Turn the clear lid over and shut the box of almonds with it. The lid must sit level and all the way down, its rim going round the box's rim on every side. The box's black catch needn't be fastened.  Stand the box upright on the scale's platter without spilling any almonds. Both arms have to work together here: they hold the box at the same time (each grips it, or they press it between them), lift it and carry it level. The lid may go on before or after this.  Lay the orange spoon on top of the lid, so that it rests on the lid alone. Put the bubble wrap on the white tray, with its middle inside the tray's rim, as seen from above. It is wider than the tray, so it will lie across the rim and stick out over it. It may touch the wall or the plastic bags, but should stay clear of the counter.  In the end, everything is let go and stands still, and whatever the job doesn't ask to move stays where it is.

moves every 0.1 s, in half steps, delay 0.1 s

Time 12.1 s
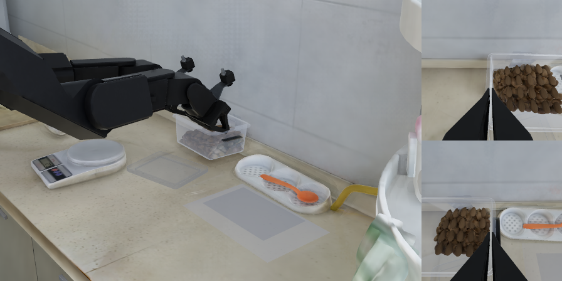C524 R509635577553573542561501421003e450590488 L485635607554573543563499423003e385597561

R480448500504494489500 L478454490504500494500
R458468495503492492500e502528466 L455476483505498496500
R446476491503492492500e501532462 L442482478505496496500e437542502
R459472496502490490500 L453480484505498496500e447530508
R455470498505490491500 L450478487505500496500
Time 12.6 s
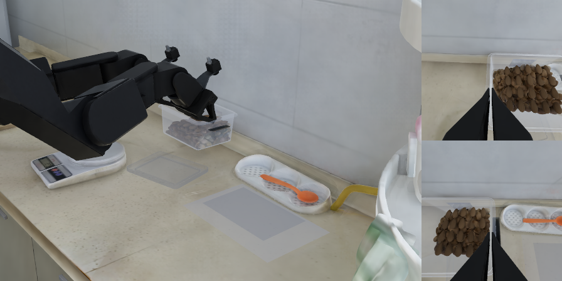C524 R498630575552573545564502423003e448597481 L473630604552572546566500425003e375605560

R451470493502492490500 L444476483504496494500
R439472492505490491500 L434478479505496496500
R461482496503492492500 L458490484
R463478495503494492500 L460486485503500497500
R455474492503494492500e504510479 L451480483503498497500
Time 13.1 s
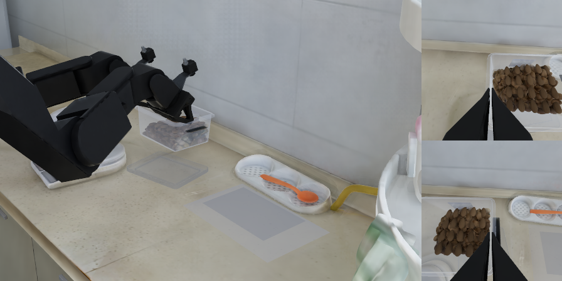C524 R486629573550573547567501426003e444603477 L460629601550572547569499428003e362612559

R435474492505490491500e500514476 L432480480505496496500
R460484494501490493500 L455492483
R460482494504492494500 L456492485503498497500
R450478492503492492500 L447486484503496497500
R433476493503490492500 L430484481503494497500
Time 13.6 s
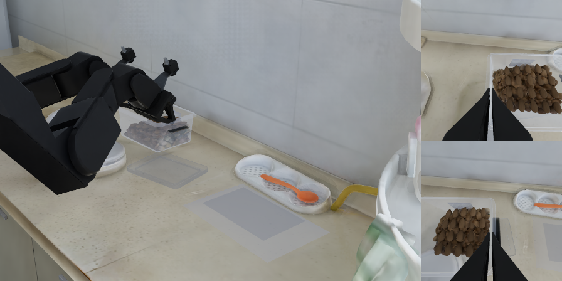C524 R475628571549572549570501429003e443606474 L448628598549571550572499431003e353616557

R454484494502492495500 L452494486
R455482496504492494500 L455490487
R447476495504492494500e501504488 L445484485503496497500
R429480492504488494500e499506487 L424484481503494497500
R454486494504490494500 L451496484
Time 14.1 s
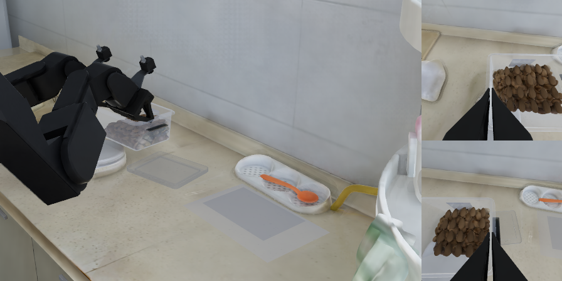C524 R462627570547572551573500432003e440609472 L434627595547570553575500434003e342620554

R456484494505492496500 L454494485501498497500
R446482491504492494500 L444488483501496497500
R428480491504490494500 L426486481503494497500
R451486493505492496500 L451492489
R457486497505492496500 L457492491502496499500
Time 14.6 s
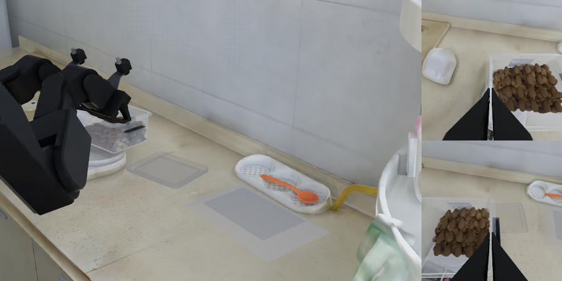C524 R450628567545572553577500436003e437612470 L420628591545571555578499437003e330622550

R457482497505494496500e503498503 L456488494
R460484498505494496500e508494503 L460490494501496497500
R471494500503494497500 L472500495e477504482
R487494499503496497500 L488500497
R488500499503496497500 L488508497
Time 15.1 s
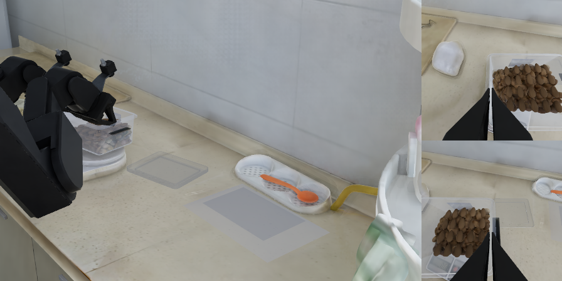C524 R442628566544571555578500438003e436613470 L412628590543571556579500439003e322623547

R492510497 L490518498
R496516495 L492524497
R498520496 L495526498
R500522496 L499524498
R502520495e511496495 L498526496
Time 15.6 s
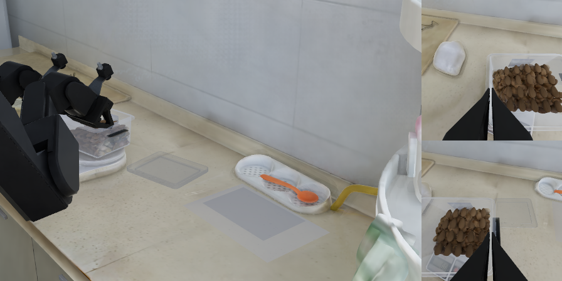C524 R441630567543570557579501439003e434614469 L410630590544569558579500439003e320623545

R503514497e514494498 L500522496
R500514496498496495500 L500522496
R504510498499498494500 L503518497
R503512497 L504520494
R503510497 L501518493
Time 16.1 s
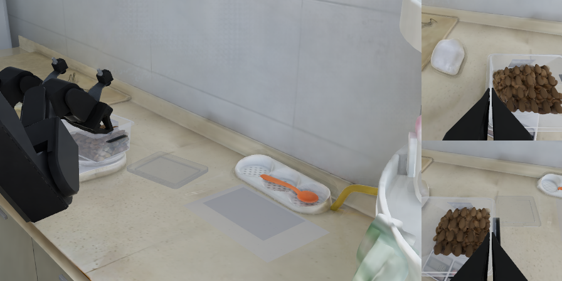C524 R440633567544569557579501438003e434614469 L410633590544568558579500439003e319623544

R502510495 L499518492
R501510493 L499516492
R501510493 L499516492
R502510495 L499516492
R502508495 L499516492
R502510495 L501514493
